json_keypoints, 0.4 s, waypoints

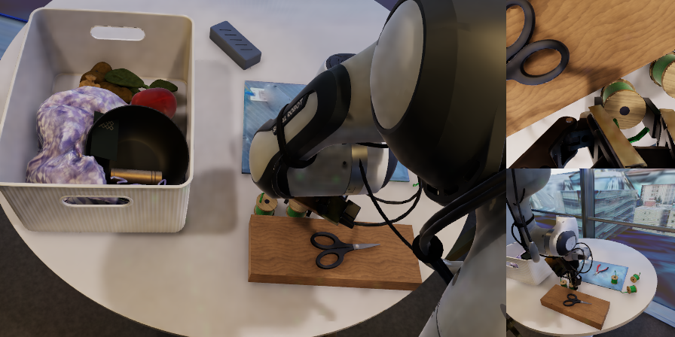R 459 16 33, 0 0 -100, 48 88 0, 38. Camera -26 190 847, 56 -9 -83, 3 -99 13
{"arm": {"points": [459.0, 16.0, 153.1, 444.9, -9.8, 33.2, 472.7, 41.4, 33.0]}}

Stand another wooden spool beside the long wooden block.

{"arm": {"points": [460.9, 14.6, 147.0, 443.0, -17.7, 27.1, 478.1, 46.7, 27.0]}}
